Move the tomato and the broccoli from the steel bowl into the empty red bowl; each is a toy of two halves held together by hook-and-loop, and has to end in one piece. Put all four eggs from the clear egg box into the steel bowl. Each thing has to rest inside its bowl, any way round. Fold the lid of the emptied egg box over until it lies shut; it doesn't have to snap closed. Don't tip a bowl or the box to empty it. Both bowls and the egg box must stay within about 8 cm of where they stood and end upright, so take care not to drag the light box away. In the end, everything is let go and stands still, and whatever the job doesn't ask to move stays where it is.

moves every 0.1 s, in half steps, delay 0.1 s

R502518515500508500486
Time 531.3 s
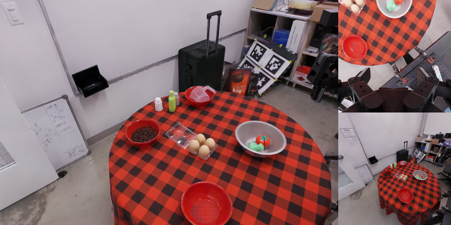C539 R585572342501600499600499500085

R502536530500514500486
R505578564500530500486
R509614589500544500490
R513644613500556500500
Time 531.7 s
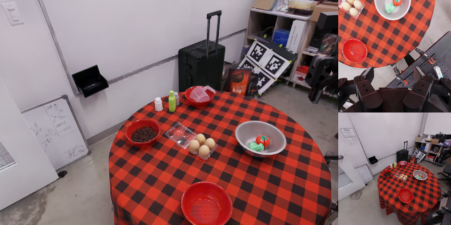C539 R585577347501600499600499493071

R515664628500564500500
R517676635500568500500
R516682639500570500500
R518684640500570500500
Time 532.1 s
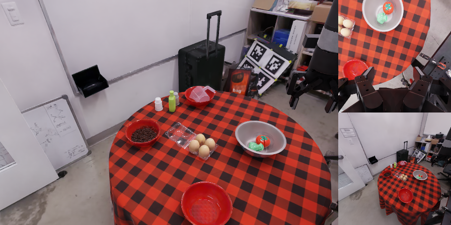C539 R587598365501600500593499463071

R518686640499570502500
R518686640499570502500
R518686640499572502500
R518686640498572501500
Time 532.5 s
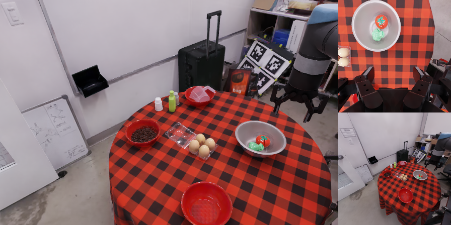C539 R588617381500600500581500441071

R515686641498572499500
R516682639500570500500
R516680639500568500500
R514654618500558500500
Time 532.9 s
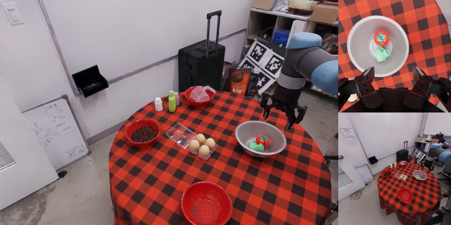C539 R590641400500600500557500418071

R513628597500548500500
R509588565500534500500
R506556539500522500500
R505532520500512500500
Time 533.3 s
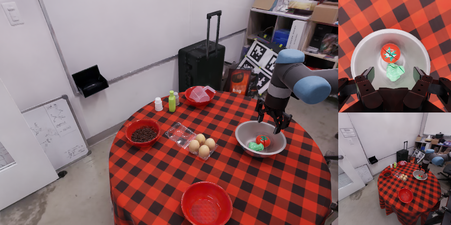C539 R591653409500600500544500410071

R502516509500506500500
R501510502
R502506501
R502504499
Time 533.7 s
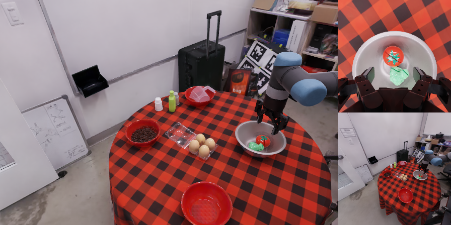C539 R591654410500600500542500409071

hold
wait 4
R500520500498496499500
R500540500498490499500
R501570502498484499500
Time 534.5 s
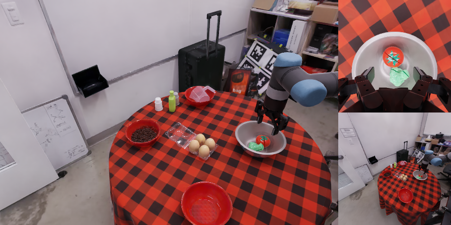C539 R591656410500600500542500409071

R502592507500478500500
R502596507500480500500
R502594507500482500500
R501582502500488500500
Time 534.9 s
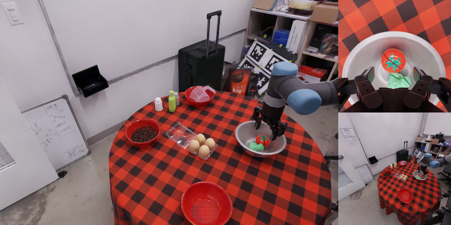C539 R592666411500600500549500413071

R501572502500492500500
R501550502
R499532502
R499516504
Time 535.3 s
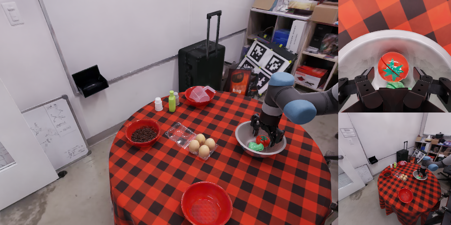C539 R592674411500600499552499415071

R499508504
R499502504500500500460
R499498504500500500460
R499496504500500500460
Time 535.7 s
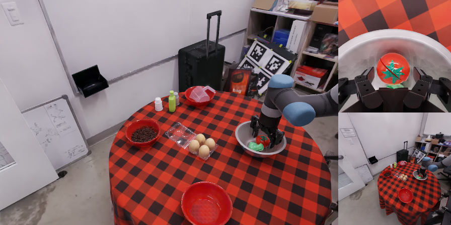C539 R592675411500600499552499415071

R499494502
R499474502500500500460
R501448498500500500460
R499402498500500500460
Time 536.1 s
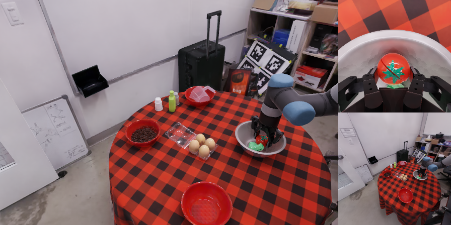C539 R592674411500600499552499415053

R495360495500500500460
R469344471500512500490
R442338447500524500490
R407374415502540501490
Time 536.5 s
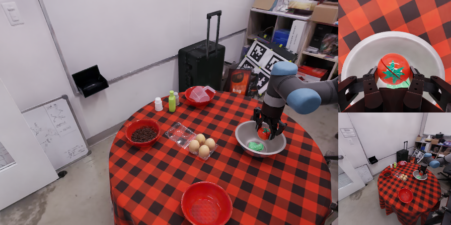C539 R590658410500600499550499414053

R379410388500552500490
R359446370500562500490
R348470359500566500490
R341484353500568500490
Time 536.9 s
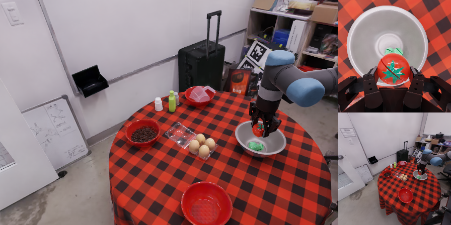C539 R575648397500600500530500405053

R340492351500570500490
R338494350500570500490
R338496350500570500490
R338496350500570500490
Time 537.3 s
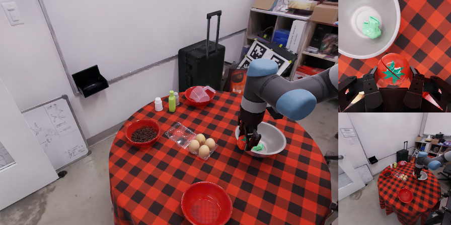C539 R556647380500600499502499400053

R338496350500570500490
R338498348500570500490
R338500350500570500490
R342514355500562500490
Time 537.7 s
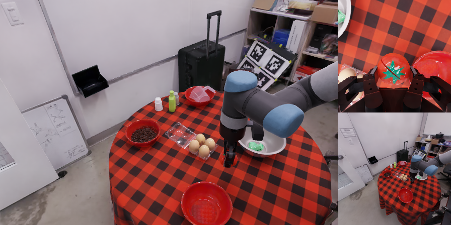C539 R537647363500600500473500404053

R348526359500556500490
R374536383500540500490
R399540406500526500490
R434532436500514500490
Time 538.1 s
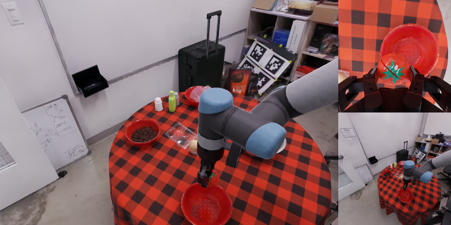C539 R519651347500600500452500412053

R459522462500506500490
R479512480
R489504489
R493502494
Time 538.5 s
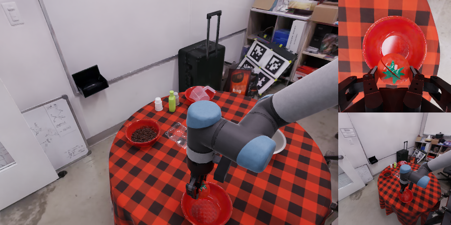C539 R515653343501600500451500413053

R497500497
hold
hold
hold
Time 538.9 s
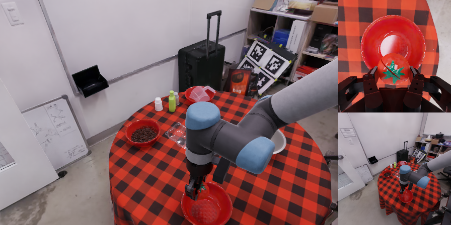C539 R515654343500600500451500413053

hold
R500518500
R499538502
R501568502
R501592502
R504598501
R504596499
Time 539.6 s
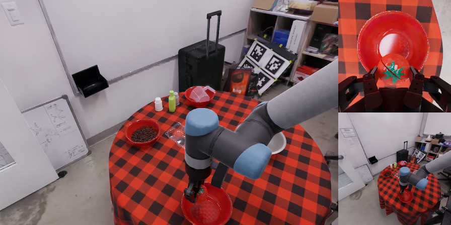C539 R514663343500600500451500413053

R506584500
R507572498
R507552498
R507534498
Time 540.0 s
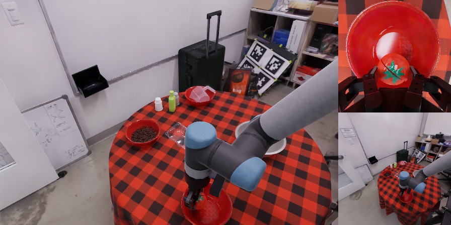C539 R514670344500600500451500413053

R507520498500500500516
R507512498500500500516
R505506497500500500516
R504502499500500500516
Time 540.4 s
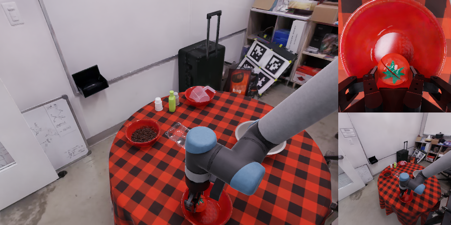C539 R515673343500600500451500413056

R502500499500500500513
hold
hold
hold
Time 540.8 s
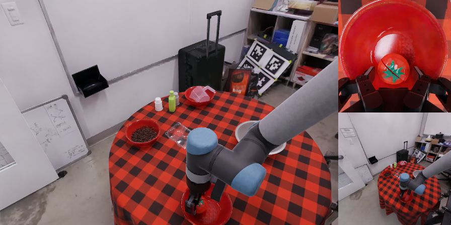C539 R515673343500600500451500413068

R498496501
R498496501
R498496501
R498496501
R498498501
R498498501
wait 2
R498476501
R499452502
R510406509
R522368518
R560374554
